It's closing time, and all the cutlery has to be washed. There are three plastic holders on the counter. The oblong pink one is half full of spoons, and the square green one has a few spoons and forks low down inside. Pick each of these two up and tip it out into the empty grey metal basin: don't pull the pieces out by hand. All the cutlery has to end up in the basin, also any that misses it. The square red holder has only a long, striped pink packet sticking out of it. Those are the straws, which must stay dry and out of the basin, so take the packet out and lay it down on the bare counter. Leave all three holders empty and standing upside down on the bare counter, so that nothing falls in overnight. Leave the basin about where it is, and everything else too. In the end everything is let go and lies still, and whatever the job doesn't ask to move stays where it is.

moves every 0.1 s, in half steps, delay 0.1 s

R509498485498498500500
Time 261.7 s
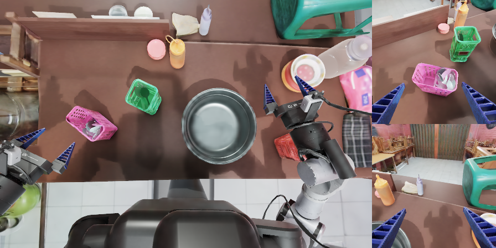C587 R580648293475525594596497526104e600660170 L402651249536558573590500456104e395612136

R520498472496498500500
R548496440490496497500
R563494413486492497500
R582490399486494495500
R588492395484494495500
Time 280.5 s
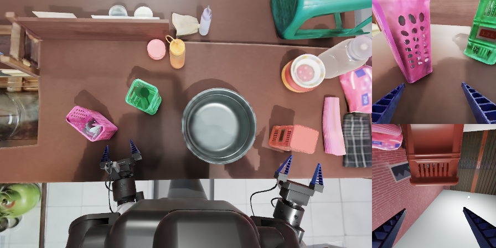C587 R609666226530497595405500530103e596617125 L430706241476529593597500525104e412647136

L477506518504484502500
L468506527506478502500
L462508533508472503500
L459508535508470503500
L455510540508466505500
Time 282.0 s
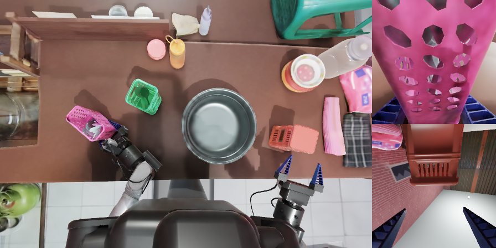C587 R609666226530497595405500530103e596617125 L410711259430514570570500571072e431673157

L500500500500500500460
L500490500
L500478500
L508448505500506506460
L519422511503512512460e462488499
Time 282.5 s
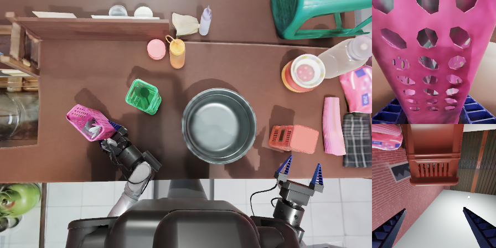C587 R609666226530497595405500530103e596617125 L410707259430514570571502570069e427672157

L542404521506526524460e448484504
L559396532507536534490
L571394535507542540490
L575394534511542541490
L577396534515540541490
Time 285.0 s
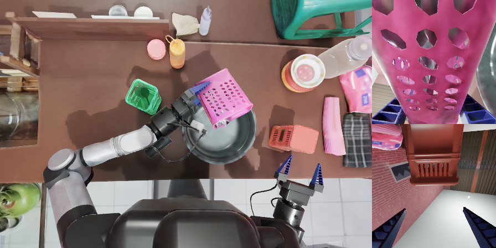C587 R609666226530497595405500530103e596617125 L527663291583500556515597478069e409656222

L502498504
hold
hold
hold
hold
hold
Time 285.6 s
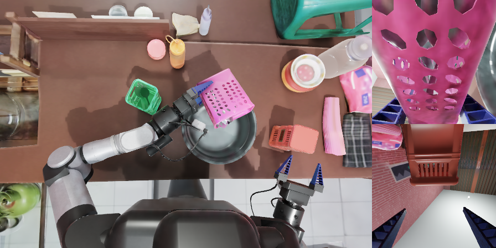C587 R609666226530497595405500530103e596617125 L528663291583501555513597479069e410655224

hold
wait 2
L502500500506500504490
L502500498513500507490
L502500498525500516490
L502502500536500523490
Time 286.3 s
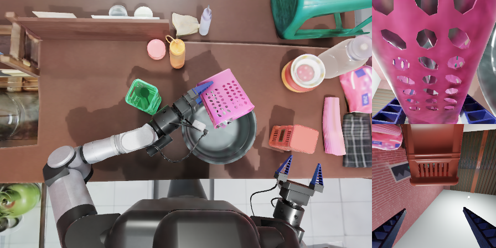C587 R609666226530497595405500530103e596617125 L528662291583500555507599489069e410654224

L502502500540500529490
L500502500543500531490
L502500498544500529490e500496506
L504502498544500529490e502500502
L504500498542500529490
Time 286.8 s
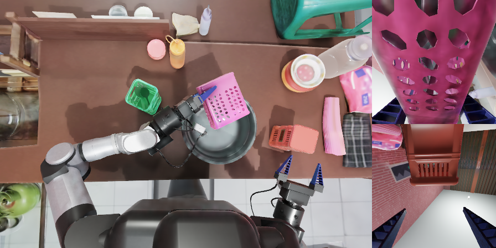C587 R609666226530497595405500530103e596617125 L529662290583500555481594529069e410651227

L506494496542502529490
L513480485544506527490
L522470474544510527490
L530456468544512525490
L533450463542516525490
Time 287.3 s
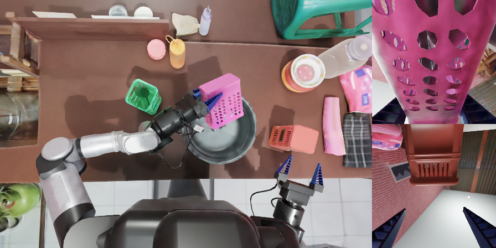C587 R609666226530497595405500530103e596617125 L533656286586500550463568564069e410645232

L535450459544516523490e504458528
L533450459546516523490e506460526
L533454459542516519490
L531452463541516517490
L522470472531512514490
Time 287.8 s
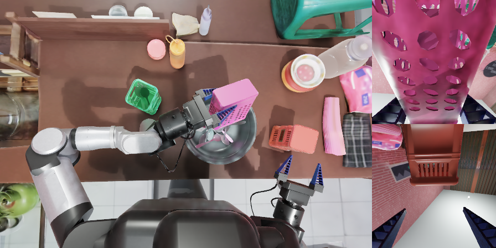C587 R609666226530497595405500530103e596617125 L541643276593499537465530589069e411634239

L513482483519506509490
L506496494508502505490
hold
L498504502
L498504502
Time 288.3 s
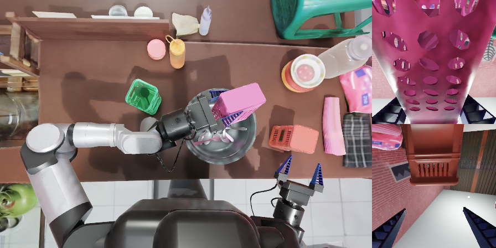C587 R609666226530497595405500530103e596617125 L543640274594500535466521592069e410629241

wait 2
L483498509502496500490
L465494519506494502490
L426486534512486503490
L395480546516480503490
L378478556518478505490
L376478556519478507490
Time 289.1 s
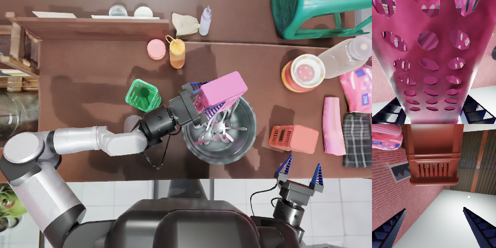C587 R609666226530497595405500530103e596617125 L522637284588498547454509588069e399625233

L374478556519476507490
L374478556519476507490e443480432
L374476558519474509490e451478434
L370480560517474511490
L372482558517474509490
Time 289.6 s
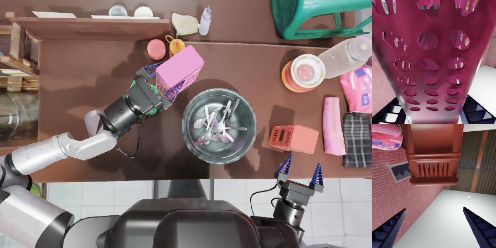C587 R609666226530497595405500530103e596617125 L490631298577494564436491576069e385617218

L374488558515474511490
L384506551511476509490
L387518547508478505490
L395542538502480504490
L398556534498480502490
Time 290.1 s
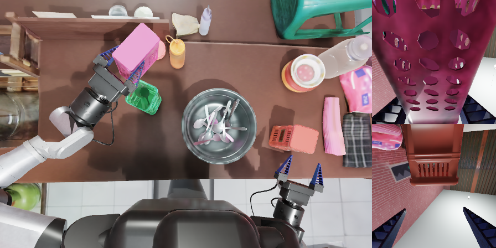C587 R609666226530497595405500530103e596617125 L461633310563492577423481560069e381612210

L408576527494480498490e497538484
L415590523492482495490e499552488
L421608514489484491490
L427616510489484489490
L434628505485486487490
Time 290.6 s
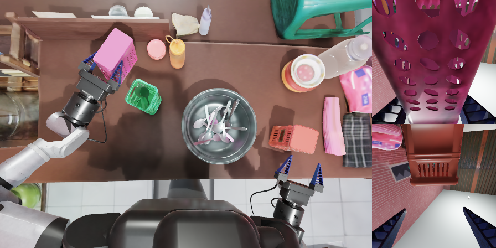C587 R609666226530497595405500530103e596617125 L440656315550494586414490549069e382623208

L438622505487486487490
L452602506491490493490
L466584503494492494490
L480550504
L494532500
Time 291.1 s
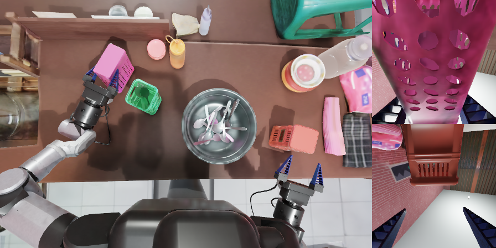C587 R609666226530497595405500530103e596617125 L430680316543497590410500543069e386636209

L498512500
L500508500
L500506498
L500506498
L500504498
L500504500
L500504500
L500504500
L500504500
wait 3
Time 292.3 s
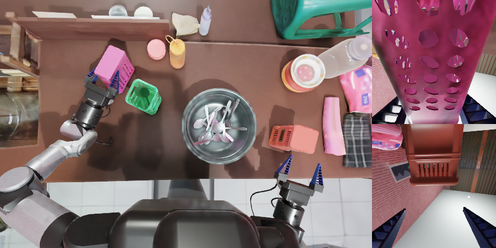C587 R609666226530497595405500530103e596617125 L430681316543497590409500543069e387638209

hold
L500500498500500500536
L500500498500500500536
L495486486500500500531
L490472477500500500511
L479454462498500496500
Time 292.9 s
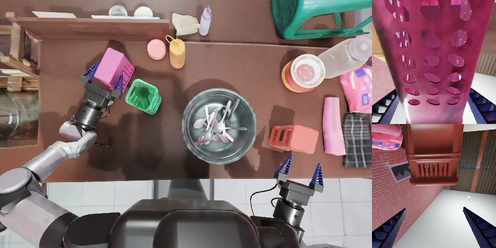C587 R609666226530497595405500530103e596617125 L429679313543498590410500543103e385634207

L474444448495500490500
L468456446484496469500
L468474450470494448500
L476492452461492431500
L482504455456490419500
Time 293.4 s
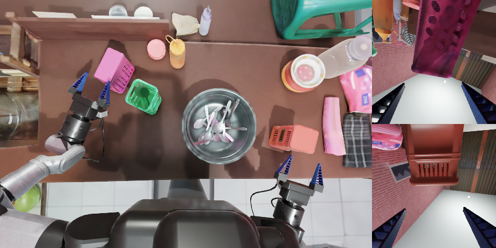C587 R609666226530497595405500530103e596617125 L421671301539503592415540534103e378621200

L500518454455490415500
L510522453459490415500
L528530452459494413500
L536536453459494415500
L545538454459494415500e500526478
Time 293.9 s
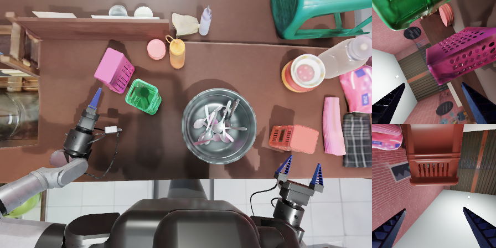C587 R609666226530497595405500530103e596617125 L424679290538511592471596501103e377618195

L548540452459494413500e500532474
L547540454459492413500
L547540456459490415500
L551544456459490415500
L553546458459490413500
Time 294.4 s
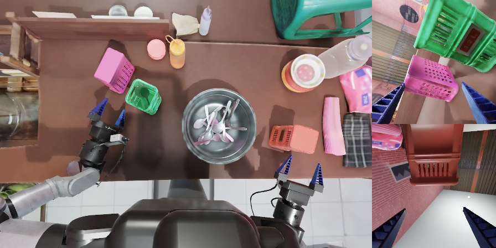C587 R609666226530497595405500530103e596617125 L437690278541514590549580465103e378627191

L557548461459490413500
L555550466461488415500
L550546472466490426500
L544542476471490436500
L529528486483492457500e519540482
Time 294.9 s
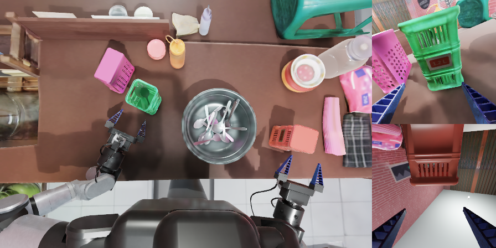C587 R609666226530497595405500530103e596617125 L451702269543514589589512456103e382638189

L519516492490496475500e513528483
L502508500495498490500
hold
L496496502
L498496502
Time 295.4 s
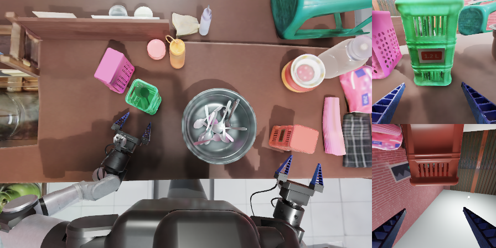C587 R609666226530497595405500530103e596617125 L454704268543513589590500457103e384644187

L498496502
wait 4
L505504516
L510508529500502500500
L522512550
L527516564
L531514568
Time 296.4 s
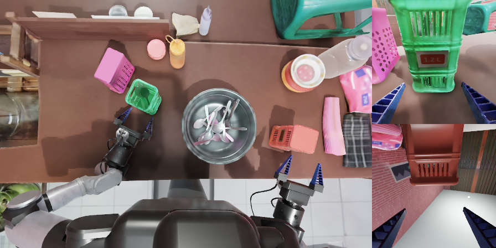C587 R609666226530497595405500530103e596617125 L458707277544513589590500456103e387647190

L531514568502502500500
L524512550
L513508535
L505506518500500500460
L505502510500500500460
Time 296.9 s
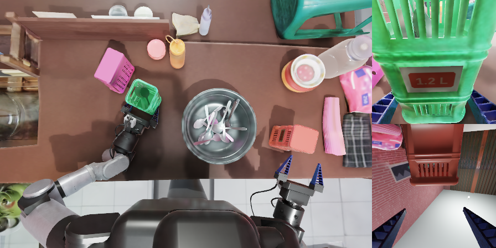C587 R609666226530497595405500530103e596617125 L462709288544512589589500455091e392653196

L502502504500500500460
L502502502500500500460
L500502500500500500460
hold
L500490500
L500480500
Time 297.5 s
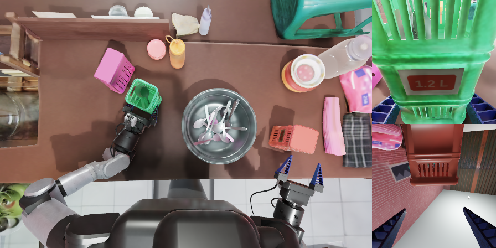C587 R609666226530497595405500530103e596617125 L463709288544513589590500455091e391652197

L512448503504506506490
L522424504507512513490
L545404511518524525490
L563398515525534534490
L575398516531538540490
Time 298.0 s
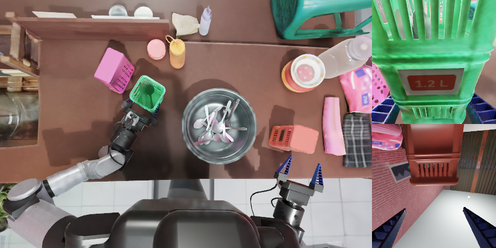C587 R609666226530497595405500530103e596617125 L470693289555514582579522443091e387644201

L581400514537538541490
L591412511541538539490e507480544
L597422507545536539490e516490547
L601428506549532534490
L609434504551532532490
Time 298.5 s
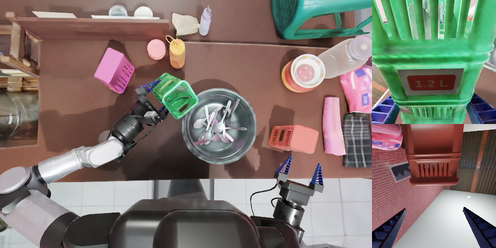C587 R609666226530497595405500530103e596617125 L492672292574510566543569441091e389638213

L610450499552528530490
L610458499554524526490e554528554
L598472496546518521490e553536540
L582478498539512515490
L554486500527506510490
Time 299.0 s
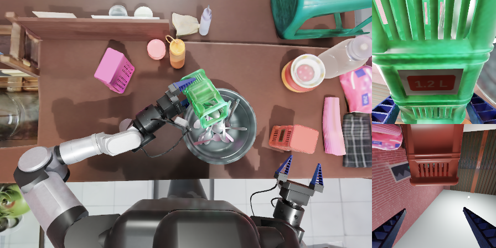C587 R609666226530497595405500530103e596617125 L518663292585502553515595472091e400642225

L534494499516504505490
L514496503508502501490
L504498500
L498496502
hold
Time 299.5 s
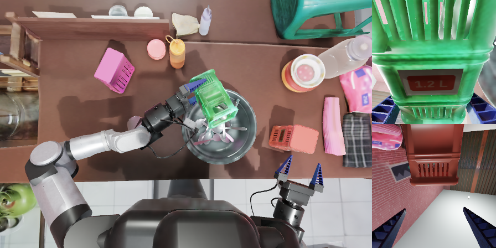C587 R609666226530497595405500530103e596617125 L522663291586500551512597479091e404644228

hold
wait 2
L500498500506500504490
L502500498513500507490
L502500498525500516490
L502500498536500523490
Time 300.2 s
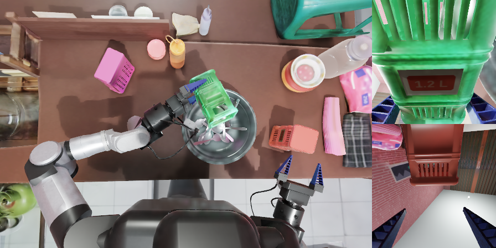C587 R609666226530497595405500530103e596617125 L522663291586500552506599489091e404644229

L504498498542500525490
L504500496544500527490
L504502498544500527490
L504500498544500527490e502504500
L504496498546502526490e502504498
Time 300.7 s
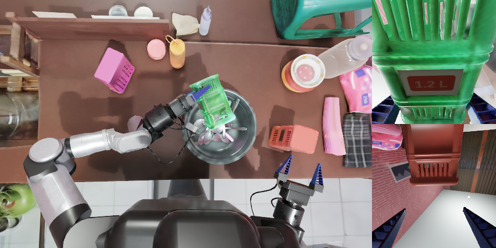C587 R609666226530497595405500530103e596617125 L523662291586500552482594529091e405641231

L506492494544502525490
L511480487544504525490
L516468477544506523490
L523454466546510521490
L527448462546512521490
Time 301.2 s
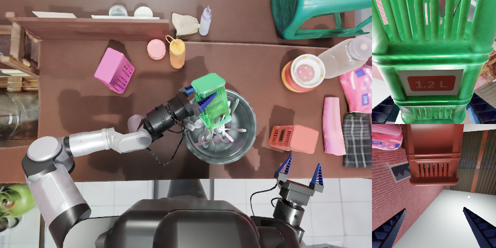C587 R609666226530497595405500530103e596617125 L526656287588498548466568565091e405638233

L527442460546512519490
L527444460546510519490
L527448460543510517490
L525446462541510515490e503478510
L518462473531508510490e500488506
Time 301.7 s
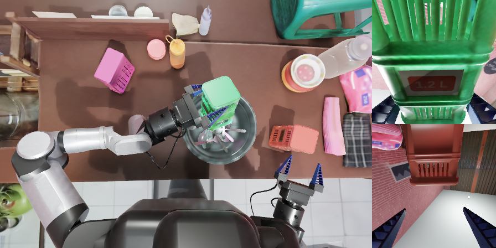C587 R609666226530497595405500530103e596617125 L532642277592496538464529589091e405631237

L513472483520506504490
L505490492508502503490
L502498496
hold
hold
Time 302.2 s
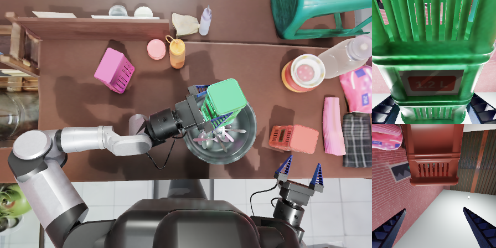C587 R609666226530497595405500530103e596617125 L534639275593495536466521592091e405629237

hold
L487502511502496500490
L472502522502492500490
L440504551504484500490
L415502573506478500490
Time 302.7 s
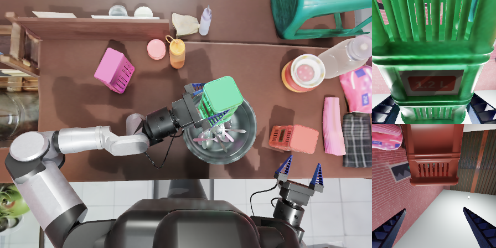C587 R609666226530497595405500530103e596617125 L528639280591494540461520590091e402629235

L400514586506472502490
L398520584506472502490e465508461
L402534578506474504490e471516462
L403546574506474506490
L409558565505474508490
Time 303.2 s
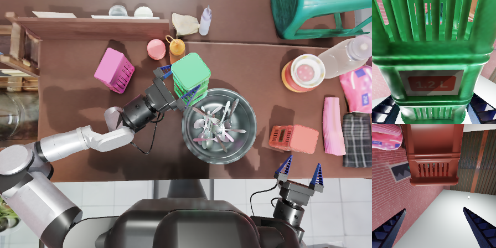C587 R609666226530497595405500530103e596617125 L503645300580492560441513580091e394630227

L412568561505474510490
L418586551503478512490
L421598546501478514490
L429608540501480514490
L434608533501482512490
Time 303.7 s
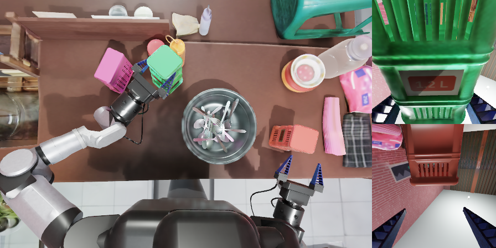C587 R609666226530497595405500530103e596617125 L483665313567497574426504567091e394635224

L452596522499486510490
L467578515499492508490
L486548505
L492530503e510522493
L498516500e506516494
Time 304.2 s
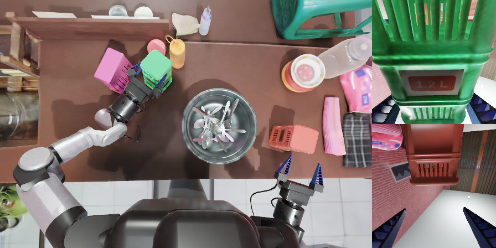C587 R609666226530497595405500530103e596617125 L477680316562500578422500562091e397642223

L496514500
L496512498
L498512498
L498512498
L498512498
L498510498
L498510498
L498510498498500502514
L496510496498500502514
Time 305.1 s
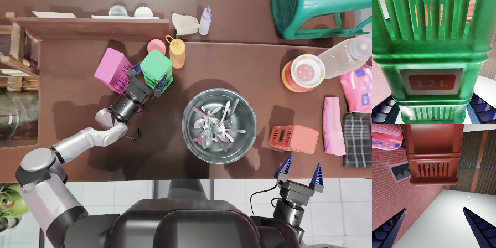C587 R609666226530497595405500530103e596617125 L476681316562500578422500562091e397642222

L489496487498498500512
L484472481
L477446466
L466432452
L459436443
